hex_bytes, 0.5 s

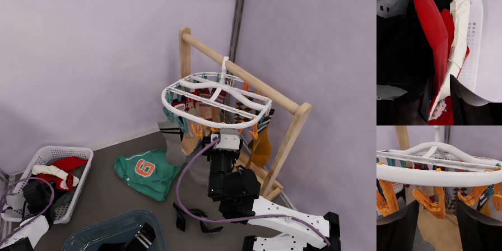R 91 550 458, 10 -20 97, 99 -1 -11, 50. L -578 899 479, -56 47 68, 1 -82 58, 24. Camera 1013, -1 74 67, 100 1 0

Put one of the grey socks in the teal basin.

8008008008008008006A78C5A385664E36C7956B90
